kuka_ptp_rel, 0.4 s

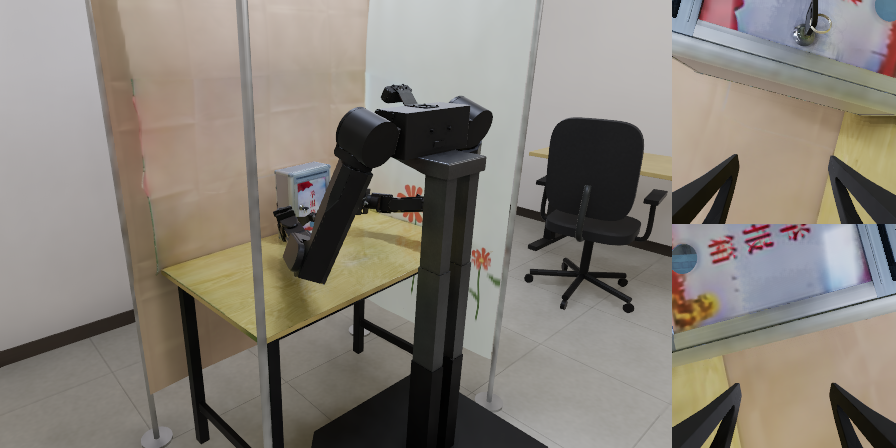R joints -20 26 25 -65 43 -9 -24, 673 -220 144, 85 52 1, 12 -23 97, 69. L joints 15 -16 -32 77 -53 8 -3, 646 106 142, 93 -36 -1, -10 -23 -97, 69. Torso joints 40. Base. Camera -774 1047 737, 72 -60 -34, -64 -77 0

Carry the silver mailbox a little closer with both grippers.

R: PTP_REL {A1 -3.16, A2 0.61, A3 2.45, A4 4.04, A5 4.21, A6 -3.64, A7 -4.80}
R: GRIP(70.1)
L: PTP_REL {A1 2.39, A2 -0.68, A3 -2.87, A4 -1.22, A5 -4.53, A6 0.37, A7 1.37}
L: GRIP(70.3)
